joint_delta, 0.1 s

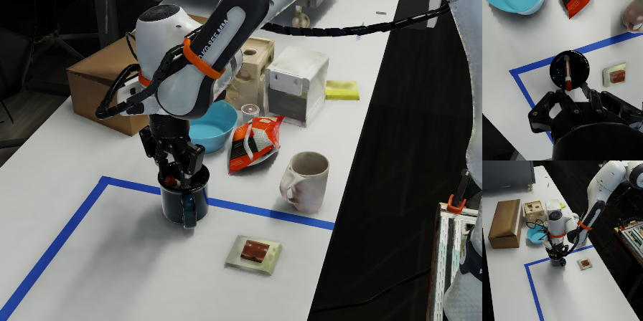R joints -30 35 13 -112 -15 146 -79, 581 -180 114, -1 1 -100, -95 31 1, 46. Camera 170 766 920, 23 -77 -60, -96 -28 0

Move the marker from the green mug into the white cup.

R505520495522490498496500
